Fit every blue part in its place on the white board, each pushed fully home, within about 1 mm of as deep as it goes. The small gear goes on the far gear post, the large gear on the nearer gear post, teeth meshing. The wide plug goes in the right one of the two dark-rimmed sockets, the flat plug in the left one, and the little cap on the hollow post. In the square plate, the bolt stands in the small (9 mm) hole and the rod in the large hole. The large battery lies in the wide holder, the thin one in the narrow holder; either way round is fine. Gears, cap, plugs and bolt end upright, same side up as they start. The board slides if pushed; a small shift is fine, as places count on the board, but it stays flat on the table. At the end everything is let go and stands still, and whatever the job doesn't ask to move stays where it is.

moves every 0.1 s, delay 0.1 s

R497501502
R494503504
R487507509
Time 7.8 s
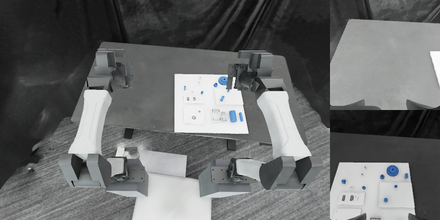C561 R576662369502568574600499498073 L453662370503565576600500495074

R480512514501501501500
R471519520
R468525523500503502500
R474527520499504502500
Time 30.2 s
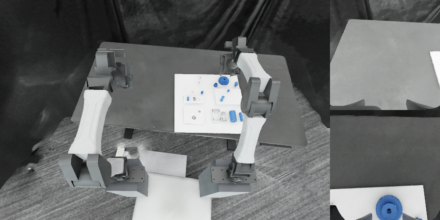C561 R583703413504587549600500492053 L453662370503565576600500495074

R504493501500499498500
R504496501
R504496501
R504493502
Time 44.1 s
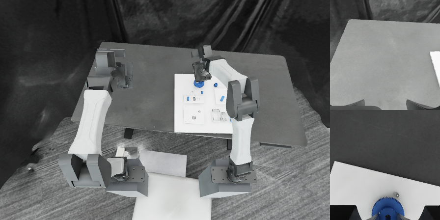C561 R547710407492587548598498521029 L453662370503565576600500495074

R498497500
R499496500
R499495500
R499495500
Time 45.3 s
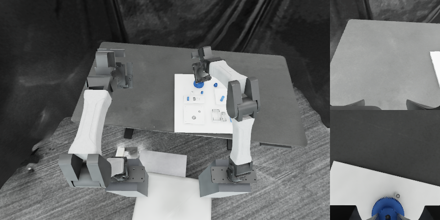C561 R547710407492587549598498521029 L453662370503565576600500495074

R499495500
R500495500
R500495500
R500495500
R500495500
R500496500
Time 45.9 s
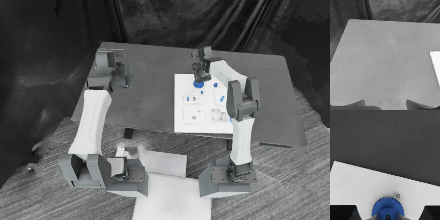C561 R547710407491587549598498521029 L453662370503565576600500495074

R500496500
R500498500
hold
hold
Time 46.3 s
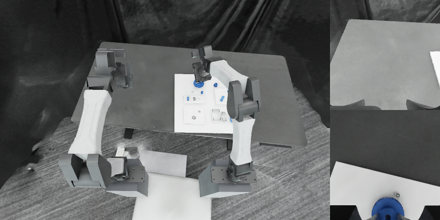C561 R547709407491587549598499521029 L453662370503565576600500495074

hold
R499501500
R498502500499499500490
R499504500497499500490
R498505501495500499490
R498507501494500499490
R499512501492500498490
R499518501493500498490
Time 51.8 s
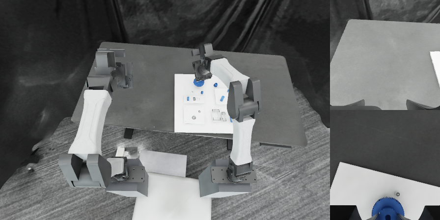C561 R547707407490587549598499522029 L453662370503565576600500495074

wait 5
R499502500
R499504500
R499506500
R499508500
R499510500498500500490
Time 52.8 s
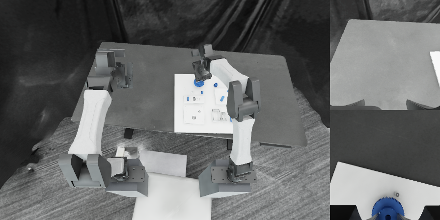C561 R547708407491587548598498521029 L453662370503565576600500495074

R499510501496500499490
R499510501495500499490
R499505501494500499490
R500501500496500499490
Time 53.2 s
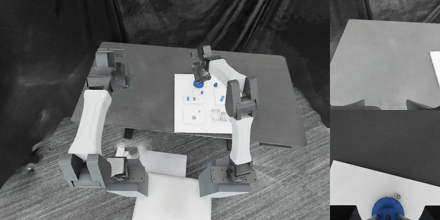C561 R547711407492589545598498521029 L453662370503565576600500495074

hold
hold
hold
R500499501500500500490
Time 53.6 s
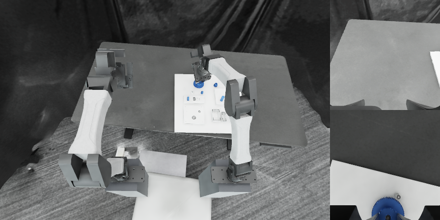C561 R547711407492590544598498522029 L453662370503565576600500495074

R501497502501501500490
R501497502501501500522
R501497502501500500522
R501493502502500500522
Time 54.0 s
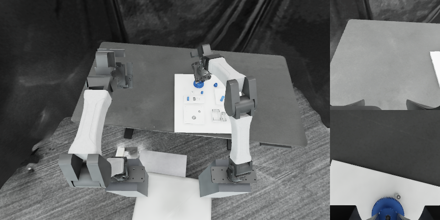C561 R547711407492590543598498521047 L453662370503565576600500495074

R500490502
R500480502505500501500
R500469502507500501500
R502458502510501502500
R505448502512501502500
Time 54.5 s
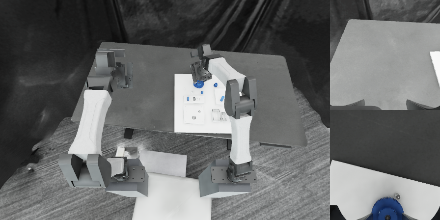C561 R547710407492589544598498521051 L453662370503565576600500495074

R515448500512504502485
R524455500510505502485
R538471497506508501500
R547483494503510500506
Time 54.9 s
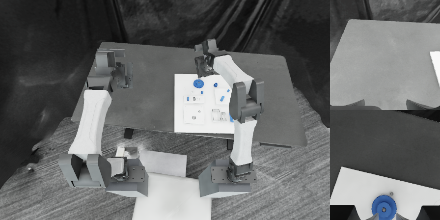C561 R552698409492585553598498517038 L453662370503565576600500495074

R539489492502508500500
R534490492502507500500
R530486494503506500500
R523483496504505501500
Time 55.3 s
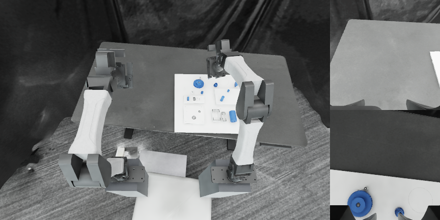C561 R566700407498586551600498507037 L453662370503565576600500495074

R518485496504504501500
R515489496503503500500
R510490496502502500500
R506494497
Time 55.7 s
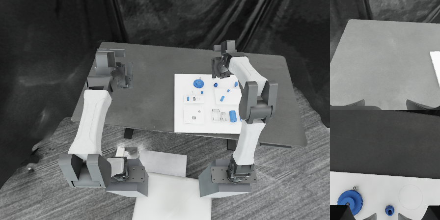C561 R570700406499586551600499503037 L453662370503565576600500495074

R502497497501500500500
R501500497
R501500496500500500500
R501503496
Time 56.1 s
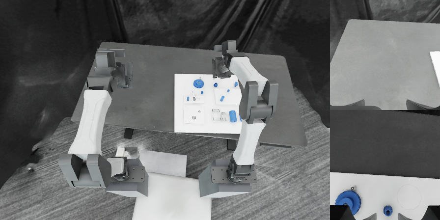C561 R571701406499586551600499503037 L453662370503565576600500495074

R501505496498500500500
R501508496
R501509495
R501509496497500500500
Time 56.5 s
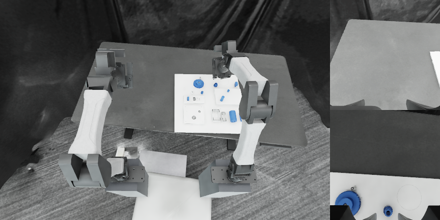C561 R571701406499586551600499503037 L453662370503565576600500495074

R502507496
R502507496
R502504496
R502501496
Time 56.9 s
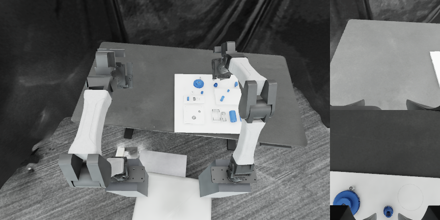C561 R570703406499587550600499503037 L453662370503565576600500495074

R502501496
R502501496
R502501497
R501501497
R500501496
R500501497
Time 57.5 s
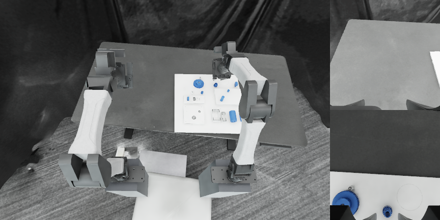C561 R571703406499587549600499503037 L453662370503565576600500495074

R500500497
R500499498
hold
hold
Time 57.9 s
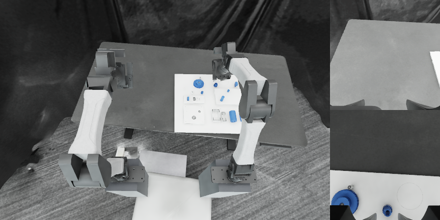C561 R571704405499587549600499503037 L453662370503565576600500495074

R500497500
R499496501
R500497501
R500496501
R499496501
R499496501
R499496501
R500497502
R500497502
R500496502
R500497501
R500499501
R500502501500500500500
R500507501499500500500
R500511501498500500500
R500511501
R500514501
R500517501497500499500
R500518501496500499500
R501521501496500499500
R502523501495501499500
R502523501495501499500
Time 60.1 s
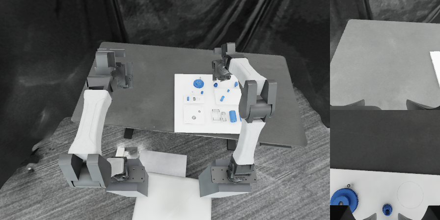C561 R571705405499588547600499503037 L453662370503565576600500495074

R501521501496500499500
R501518501497500499500
R502516501497501499500
R502516501497501499500
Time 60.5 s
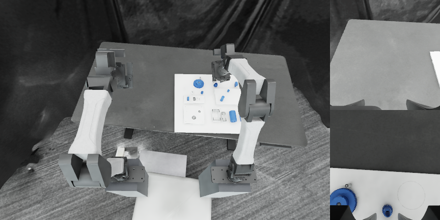C561 R571706405500589546600499503037 L453662370503565576600500495074

R502516501497501499500
R502516501497501499500
R501514502
R501508502
R501501503
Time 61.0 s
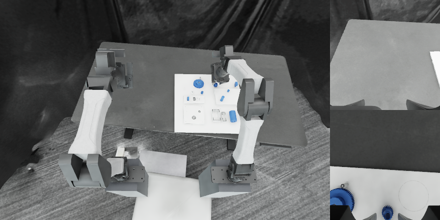C561 R571711404500590543600499503037 L453662370503565576600500495074

R501497503
R500496503
R500498501
hold
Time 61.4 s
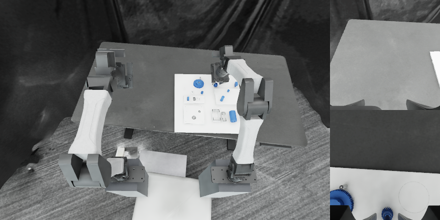C561 R571711405500590543600498503037 L453662370503565576600500495074

hold
R500499500501500501463
R500499500501500501463
R499499500500500501477
R499499499500500500489
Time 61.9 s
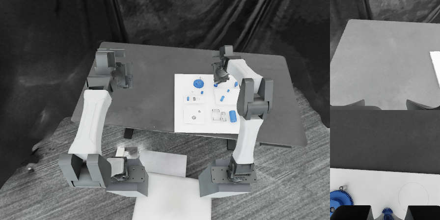C561 R571711405500590544600498503012 L453662370503565576600500495074

R499500499500500500489
R500500499500500500489
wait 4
R500496499
R500492499501500500490
R500482499504500501490
R500471499506500501490
R499458500509499501490
R497449503512499501490
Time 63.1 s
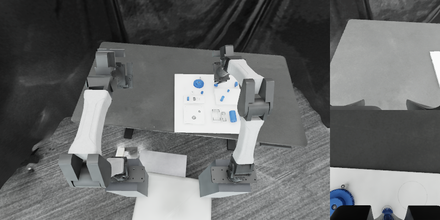C561 R571706405500588547600498503012 L453662370503565576600500495074

R491453505511497501490
R486463506509495500490
R477479511505491500490
R466487516504488500490
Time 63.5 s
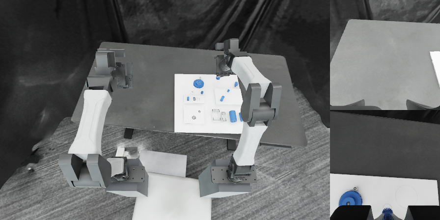C561 R570695406499583555600498504012 L453662370503565576600500495074

R458489521503485500490
R455499522501483499490
R469509513497487499490
R475516506495488498490
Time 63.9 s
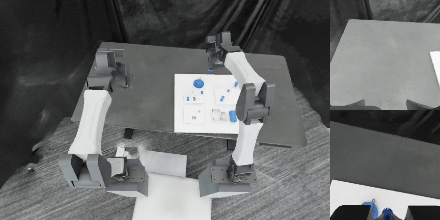C561 R557689415491579561598498518012 L453662370503565576600500495074

R479516504495489498490
R481515505496490498490
R484516505496492498490
R487520501494493499490
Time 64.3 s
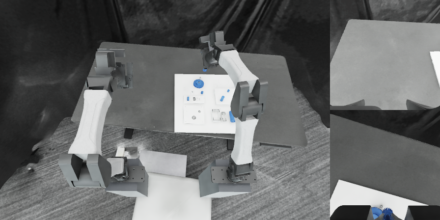C561 R553692417488580559597497524012 L453662370503565576600500495074

R492523499493495499490
R496521497494496499490
R497520496494497499490
R497518497495497499490
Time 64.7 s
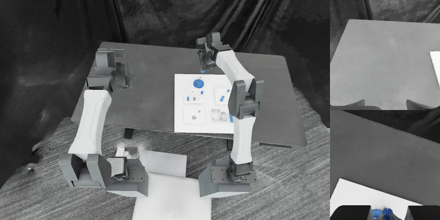C561 R551696417487582556596498526012 L453662370503565576600500495074

R497520497495497499490
R497520497495497499490
R497521497494497499490
R497521498494497499490
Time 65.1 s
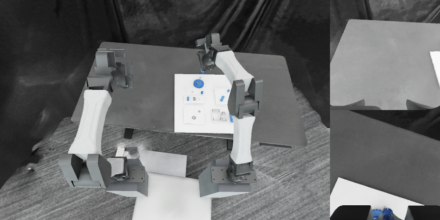C561 R551698417487583555596498526012 L453662370503565576600500495074

R497520498495497499490
R497516498496497499490
R497512498496497499490
R497510498497497499490
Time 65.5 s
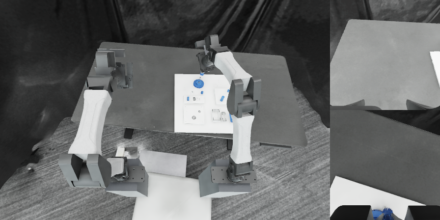C561 R551700417487584553596498526012 L453662370503565576600500495074

R497510498497497499490
R497510498497497499490
R497510498497498499490
R497509498497498500490
R497506499
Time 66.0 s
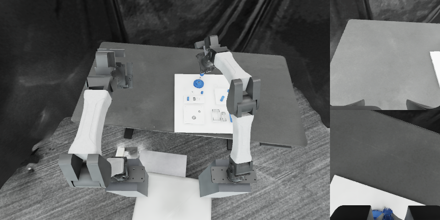C561 R551703417487585551596498528011 L453662370503565576600500495074

R498501499
R498498501
R499497501
R499497501
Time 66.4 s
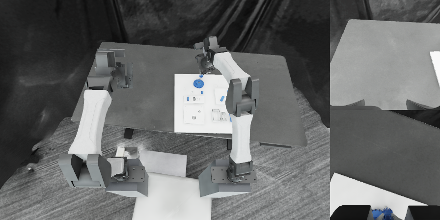C561 R550703416486586550596498529011 L453662370503565576600500495074

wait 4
R499502500
R498504499499499500490
R498506499
R499508499
R499510499498500499490
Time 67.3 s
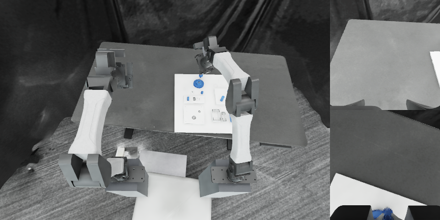C561 R550703416486585550596499529011 L453662370503565576600500495074

R500512499
R500513499
R501512499
R502509500
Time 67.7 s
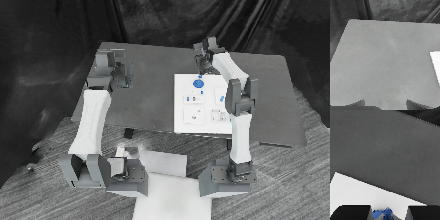C561 R549705416486586549596499530011 L453662370503565576600500495074

R502509500
R502509500
R502509500
R502509500
R502508500
R502508500
R502506500
R502504500
